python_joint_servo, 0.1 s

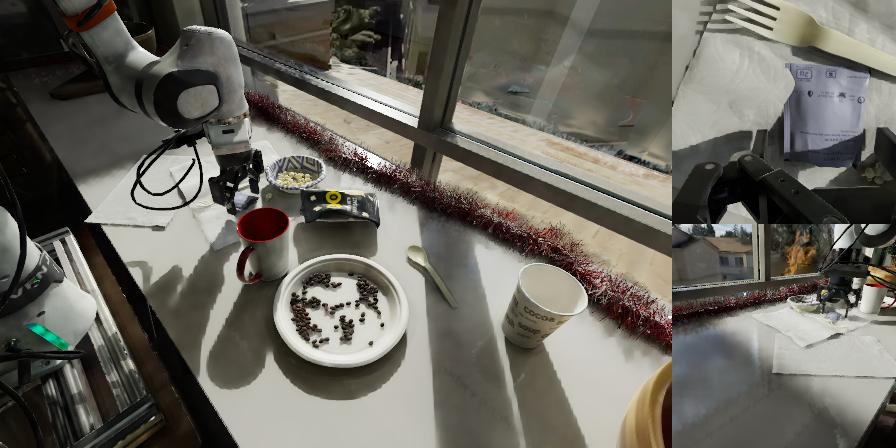R joints -13 5 17 -157 -7 163 80, 394 37 14, 0 0 -100, 93 37 0, 80. Camera 141 -537 490, 51 54 -67, 74 -68 1
arm.servo_j([-0.233, 0.092, 0.299, -2.735, -0.130, 2.837, 1.403])
arm.gripper.move(0.080)

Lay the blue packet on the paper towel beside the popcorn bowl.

arm.servo_j([-0.231, 0.098, 0.298, -2.734, -0.138, 2.842, 1.410])
